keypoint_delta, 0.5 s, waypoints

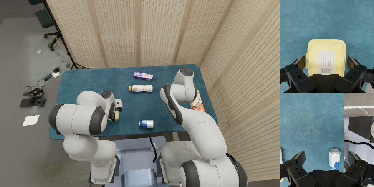R 235 945 514, -4 100 -2, 2 -1 -100, 85. L -198 1175 524, 1 100 1, 21 1 -98, 85. Camera 1239, 1 85 53, 100 -2 0

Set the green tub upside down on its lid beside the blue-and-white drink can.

R482532519429488495431485495 L500525501488500537507502459
